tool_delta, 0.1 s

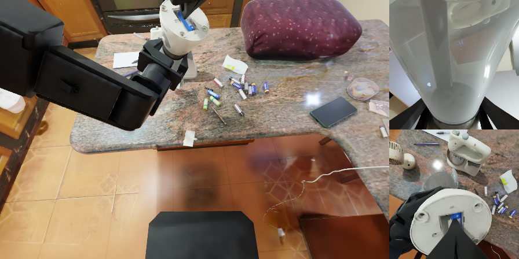R -23 187 381, -22 92 33, 85 1 52, 0. L -53 276 392, 37 -5 93, -85 -43 31, 58. Base. Camera 520, -1 87 49, 100 1 0

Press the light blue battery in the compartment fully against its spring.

R498501505499500500500 L501500500500500500459 B500500500
